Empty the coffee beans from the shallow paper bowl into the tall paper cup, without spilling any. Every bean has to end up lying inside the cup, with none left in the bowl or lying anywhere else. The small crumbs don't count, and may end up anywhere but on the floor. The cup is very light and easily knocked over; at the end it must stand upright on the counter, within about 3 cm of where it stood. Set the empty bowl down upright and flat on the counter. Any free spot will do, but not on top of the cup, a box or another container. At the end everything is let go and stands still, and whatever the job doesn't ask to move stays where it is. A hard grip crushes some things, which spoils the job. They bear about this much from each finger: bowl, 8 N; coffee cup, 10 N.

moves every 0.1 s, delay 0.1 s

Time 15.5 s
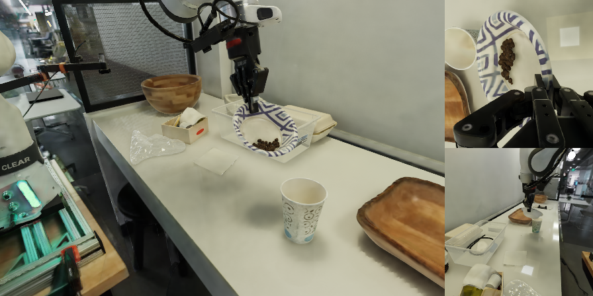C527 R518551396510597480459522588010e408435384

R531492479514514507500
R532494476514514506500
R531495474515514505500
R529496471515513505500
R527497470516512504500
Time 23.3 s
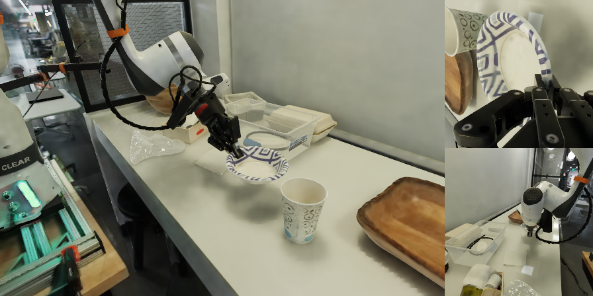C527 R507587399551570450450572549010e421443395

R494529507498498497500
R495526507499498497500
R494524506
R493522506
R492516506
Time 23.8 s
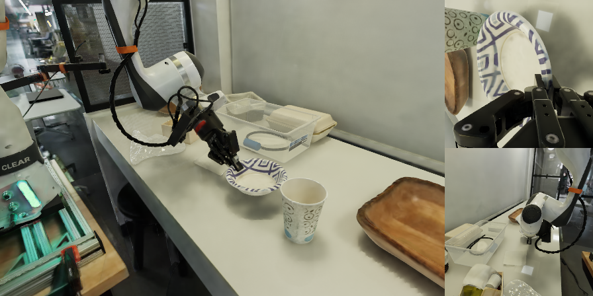C527 R508595399554566448453575546010e427448399

R491514506
R491513506
R490513506
R490514506
R490515506
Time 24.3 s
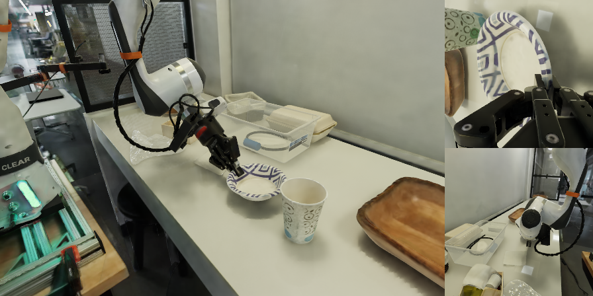C527 R508598399554566448453575546010e430451400

R490512506
R490510506
R490507506
R490505506
R489504506
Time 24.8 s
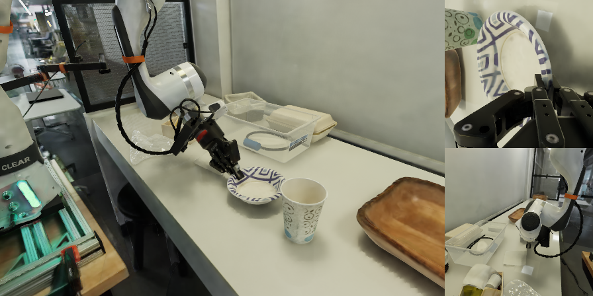C527 R508600399554566448453575546010e431452401

R489504506
R489504505
R490503503
R493501501
R496500499
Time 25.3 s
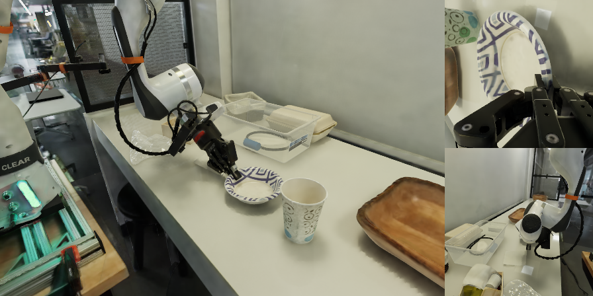C527 R506602401555566449452575546010e431453402

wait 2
R500498500
R501498500
R501498500
R501498500
R500498500
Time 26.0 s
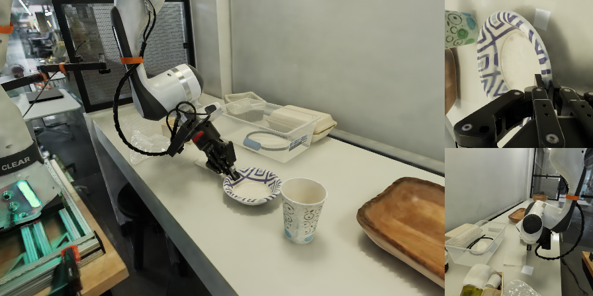C527 R506602400554566449452575546010e431452402

hold
hold
hold
hold
hold
hold
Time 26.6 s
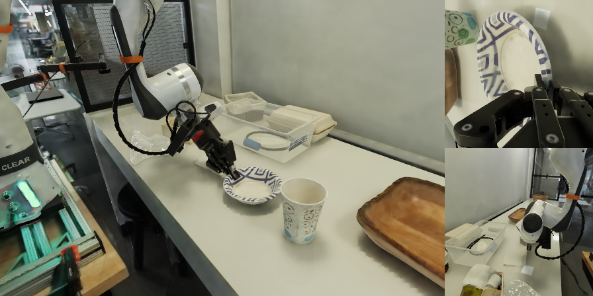C527 R505601400554567449452575546010e431452402

R500500500499500500519
R500500500499500500519
R500500500499500500516
R500500500499500500508
hold
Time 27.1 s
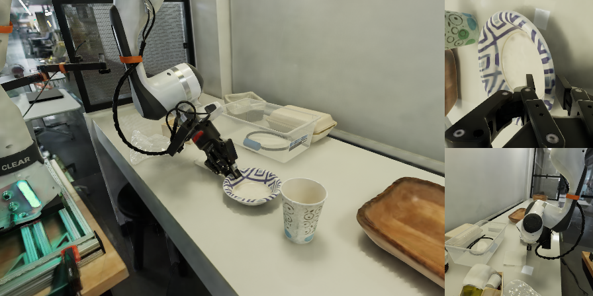C527 R505601400554567449452575546029e431452402

hold
hold
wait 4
R497497503
R493494507
R486486513
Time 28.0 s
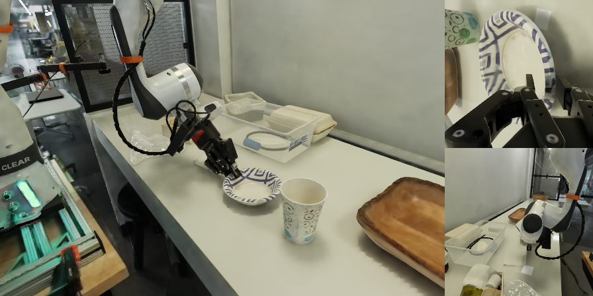C527 R505601401555566449452575545029e429451402

R480478517
R477465519
R475454520
R477447517
R479444513
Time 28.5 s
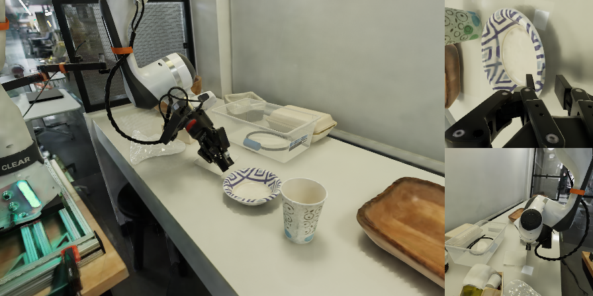C527 R499592408554566448452575545029e423446401

R485458507
R490473502
R493487499
R495496499
R496499500
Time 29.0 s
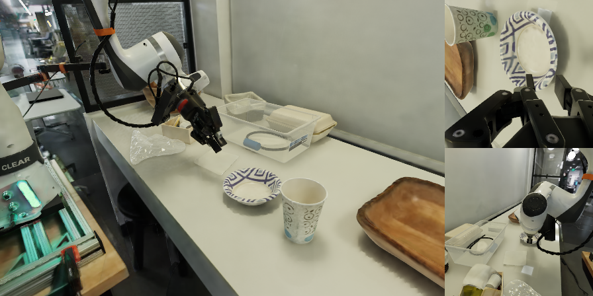C527 R496582410555566449452575545029e414440398

R498499501
R500498502
R501498501
R501498500
R502498499
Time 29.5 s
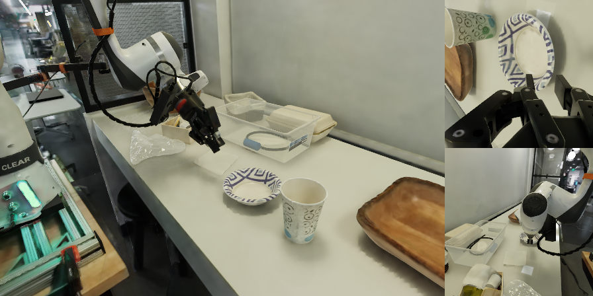C527 R495581410554566448452575546029e414439398

R501499499
hold
hold
hold
hold
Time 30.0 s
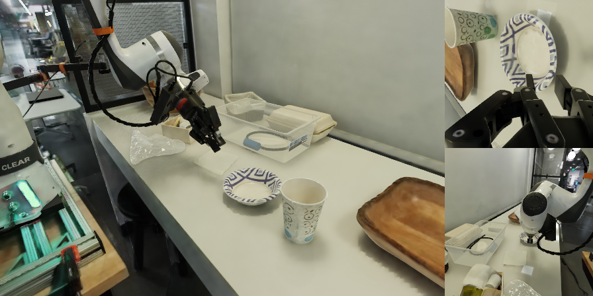C527 R495581410554566448452575546029e413439398

hold
hold
hold
hold
hold
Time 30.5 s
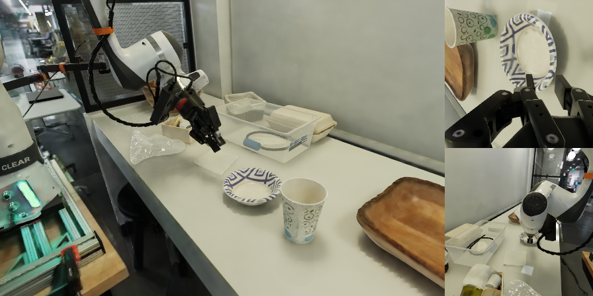C527 R495581410554566448452575545029e413439398

hold
hold
hold
hold
hold
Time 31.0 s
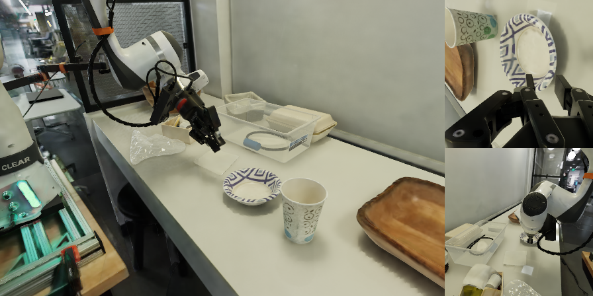C527 R495581410554566448452575545029e413439398

done
